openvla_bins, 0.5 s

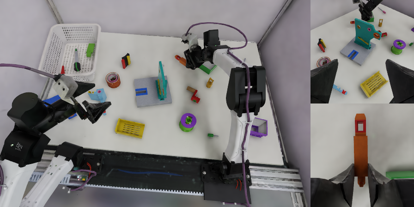R 173 -204 981, -49 -12 86, 70 -64 31, 22. L -180 -29 611, 74 -55 39, 67 66 -34, 85. Camera 829, 1 -46 -89

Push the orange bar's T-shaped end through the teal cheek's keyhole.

100 118 95 163 114 101 0 128 128 128 128 128 128 255
